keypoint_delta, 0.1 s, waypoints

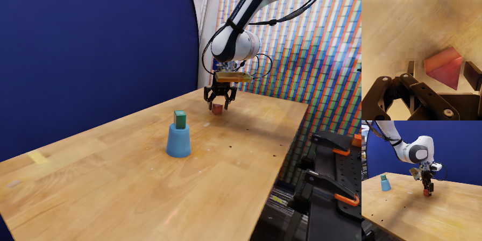R 180 306 817, 0 100 -1, -98 0 -17, 71. Camera 330, 1 41 91, 100 -3 0

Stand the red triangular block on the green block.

R500500500460500493539500506
